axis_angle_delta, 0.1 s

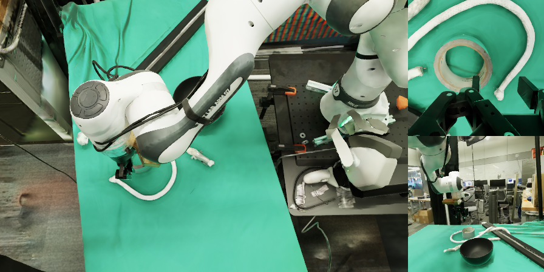R 651 249 113, 0 -6 -100, -1 100 -6, 47. Camera 449 525 890, 1 -42 -91, -100 -3 0

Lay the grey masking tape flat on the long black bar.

position: 0.1 -0.1 -1.1; rotation: 0.86 -0.21 0.47 0.2; gripper: 4.7
